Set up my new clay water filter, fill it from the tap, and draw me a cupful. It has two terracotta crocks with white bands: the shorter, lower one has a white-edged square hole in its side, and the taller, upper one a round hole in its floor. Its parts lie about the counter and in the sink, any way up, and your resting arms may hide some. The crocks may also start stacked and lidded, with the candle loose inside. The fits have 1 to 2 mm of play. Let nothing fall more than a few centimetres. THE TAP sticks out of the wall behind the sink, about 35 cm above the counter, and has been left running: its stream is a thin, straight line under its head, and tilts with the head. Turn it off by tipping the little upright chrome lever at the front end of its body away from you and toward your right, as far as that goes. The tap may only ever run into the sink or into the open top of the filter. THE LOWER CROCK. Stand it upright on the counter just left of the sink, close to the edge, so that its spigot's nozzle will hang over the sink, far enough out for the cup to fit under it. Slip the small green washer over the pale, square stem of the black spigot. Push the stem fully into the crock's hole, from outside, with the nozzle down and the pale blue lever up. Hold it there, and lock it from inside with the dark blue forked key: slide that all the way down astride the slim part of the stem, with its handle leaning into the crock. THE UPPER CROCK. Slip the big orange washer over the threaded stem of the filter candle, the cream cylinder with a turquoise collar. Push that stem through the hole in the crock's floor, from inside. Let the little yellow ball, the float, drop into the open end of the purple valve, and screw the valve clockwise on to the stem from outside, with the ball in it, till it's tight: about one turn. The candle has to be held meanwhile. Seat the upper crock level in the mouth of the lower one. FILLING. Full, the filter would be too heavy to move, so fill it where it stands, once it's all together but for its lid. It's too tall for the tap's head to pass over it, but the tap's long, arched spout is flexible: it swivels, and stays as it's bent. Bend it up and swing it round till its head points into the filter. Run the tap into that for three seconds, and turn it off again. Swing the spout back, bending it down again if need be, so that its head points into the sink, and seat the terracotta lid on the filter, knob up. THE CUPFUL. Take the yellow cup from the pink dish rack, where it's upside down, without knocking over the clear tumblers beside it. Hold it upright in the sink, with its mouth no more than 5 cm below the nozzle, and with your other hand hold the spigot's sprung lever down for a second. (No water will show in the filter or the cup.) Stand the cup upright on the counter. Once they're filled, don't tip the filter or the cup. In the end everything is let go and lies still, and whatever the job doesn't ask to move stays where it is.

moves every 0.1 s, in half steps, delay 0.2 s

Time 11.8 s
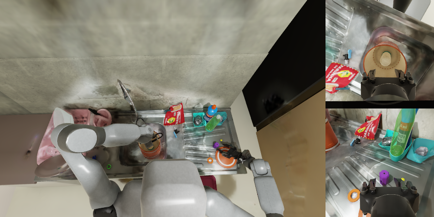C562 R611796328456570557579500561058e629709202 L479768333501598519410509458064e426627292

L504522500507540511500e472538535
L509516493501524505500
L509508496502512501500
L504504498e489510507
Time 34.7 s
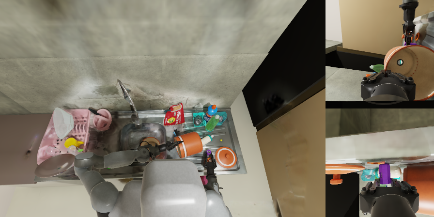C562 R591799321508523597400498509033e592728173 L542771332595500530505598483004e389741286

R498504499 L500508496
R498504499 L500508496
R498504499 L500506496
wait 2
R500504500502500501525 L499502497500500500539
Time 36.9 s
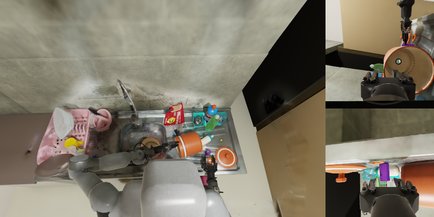C562 R591798313508524597401492510056e591721170 L533772329595500530505598483042e382737280

R525482485487512548500e506444490 L403480433527494516500e427438403
R532480493487516548495 L400472422531496518500e429424388
R531482500486514547500 L403466424531496518500
R527484505487514548495 L402462426533496522500
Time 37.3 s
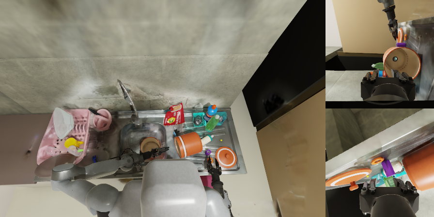C562 R597795308508535593411460522053e593710168 L514771318594504532496600497042e369725265

R530484508487516548500 L404466422532496524500
R530486513485516549500 L403464424533500527500
R529486517484516546500e530478516 L405464425531502530500
R530486520484516546500 L401458432532506536500
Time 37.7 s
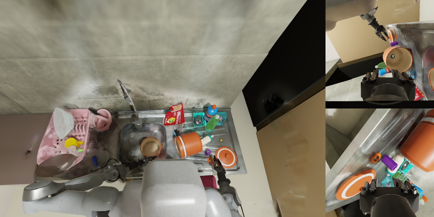C562 R603794309503547588436433538048e597703169 L493765303592512536479595522042e361702242

R525490520484516546500 L402456434531510537500
R529492522485518545493 L401450448532518545500e574330391
R530494525486518543493 L402446458529524550500e600336403
R528494531484520542493 L415446470524534554500
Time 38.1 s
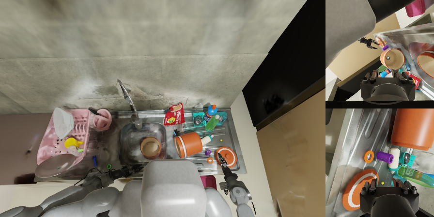C562 R608792312495558581470422554047e603700172 L472758288590528534458579545042e367671216

R526496534484520542500 L425448485520536556500
R520498540483522544500 L445452507520540556500
R523502539482524543500 L460462516515542553500
R521504547481526544495 L478474524514546548500e493488524
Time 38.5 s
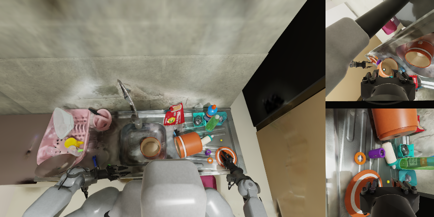C562 R613793316488565575506425566040e610702178 L455748281580556520447552567042e384648201

R525508552478530545495 L485484533514546548500e472494551
R525512557477532547494 L497502536512546542500
R522516560475534546500 L504512540512546538500
R522522560473536545500 L508528537514544532500
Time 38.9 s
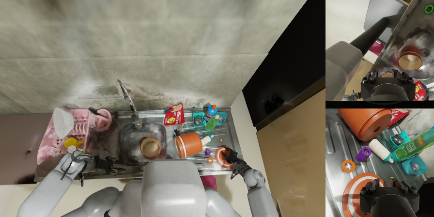C562 R617795324480571567545446571035e620706189 L449745286559580503457529586042e383646206

R520524561475536546500 L510536538514544527500
R518526555475534541500 L512546530513540522500e477500609
R520526549477532538500 L513550529514536515500e493488601
R511516537485522526500 L512556523512536514500
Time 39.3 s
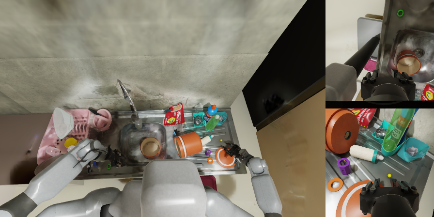C562 R621800334472576559577480561032e629711204 L449752293539592495481513597042e373650226

R509512524492514514500 L514560523512534512500
R502504513497506505500 L519568527510536511500
R502502504e506492510 L524576530509540512500
Re503492507 L532590540510546515500
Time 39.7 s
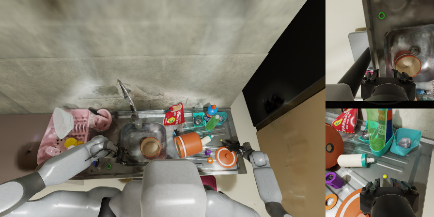C562 R623803340469577556587499550032e633712213 L451764298528596496506503600042e374648248

L538600546511550516500
L544606547510550515500
L548608548509550517500
L547604549509546517500
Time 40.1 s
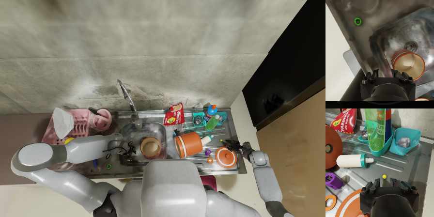C562 R623803340469577556587499549032e634711214 L456783308515599497538497592042e386648280

L545594545508542514500
L532566536506528510500
L523540523504518505500
L512516514503508502500
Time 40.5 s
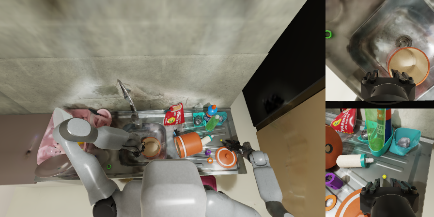C562 R623803340469577556587499549032e634711214 L464803316503600499565499576042e407655307

L507504504e515498506
L504500500
hold
hold
